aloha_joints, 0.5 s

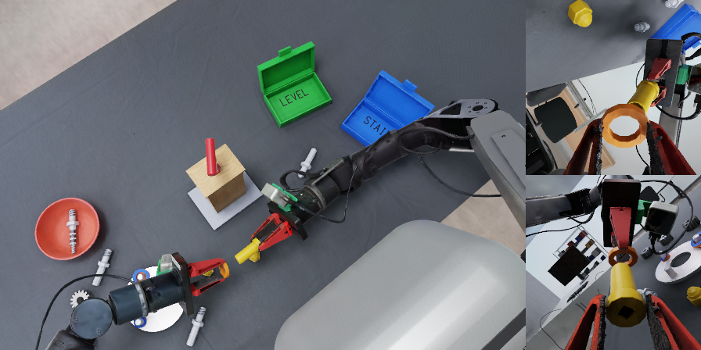R joints -6 142 -72 -78 25 75, 292 9 128, 1 99 11, 71 7 -70, 25. L joints -13 128 -67 -42 41 -57, 299 104 143, -27 -87 -41, 65 -48 59, 33. Camera 222 61 919, 21 -17 -96, -63 -77 0
[-0.226, 2.235, -1.164, -0.730, 0.722, -0.993, 0.33, -0.108, 2.476, -1.263, -1.364, 0.436, 1.308, 0.25]

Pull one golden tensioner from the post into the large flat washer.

[-0.219, 2.265, -1.150, -0.705, 0.678, -1.024, 0.20, -0.108, 2.476, -1.263, -1.364, 0.436, 1.308, 0.06]
